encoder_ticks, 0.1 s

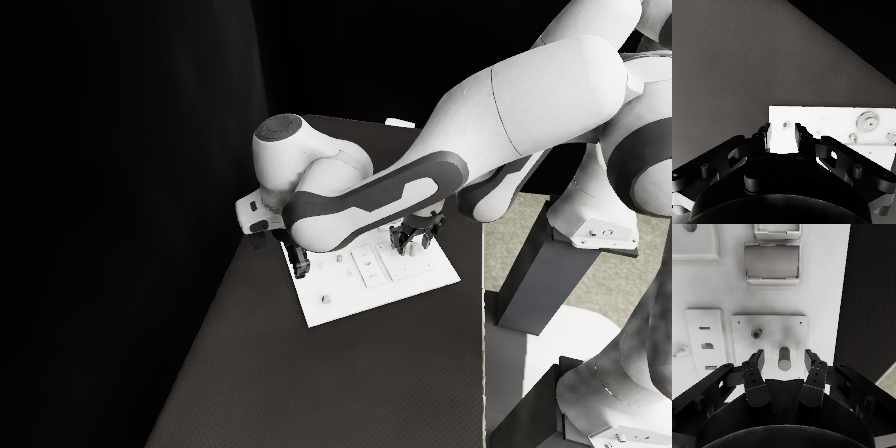R joints 56 16 -24 -143 17 157 28, 404 -15 45, 0 0 -100, -82 -57 0, 54. L joints -15 20 12 -108 -4 127 -82, 621 207 186, -1 0 -100, 58 -81 -1, 32. Camera 407 676 890, 18 -63 -75, -96 -27 0
2689,2230,1778,421,2238,3831,2367,54,1883,2270,2179,818,1998,3489,1120,32

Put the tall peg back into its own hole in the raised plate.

2689,2230,1778,421,2238,3831,2367,50,1883,2270,2179,818,1998,3489,1120,32
